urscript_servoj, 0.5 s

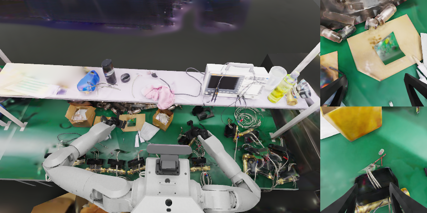R joints -8 -48 28 110 -49 -54 1, 536 -191 165, 45 40 -80, 57 -82 -9, 49. L joints 48 68 -77 -95 80 29 -10, 613 375 145, 56 -18 -81, -32 -95 0, 89. Camera -96 46 1502, 55 0 -84, 4 -100 3
servoj([-0.1359, -0.8372, 0.4904, 1.9204, -0.8629, -0.9458, 0.0168]) # right
rq_move(115) # right
servoj([0.8446, 1.1929, -1.3450, -1.6517, 1.4033, 0.5046, -0.1734]) # left
rq_move(3) # left

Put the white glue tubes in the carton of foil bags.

servoj([-0.1521, -0.7894, 0.6073, 2.0225, -1.0464, -0.9489, -0.3730]) # right
rq_move(113) # right
servoj([0.8484, 1.2909, -1.3460, -1.6965, 1.3458, 0.4725, -0.0638]) # left
rq_move(0) # left
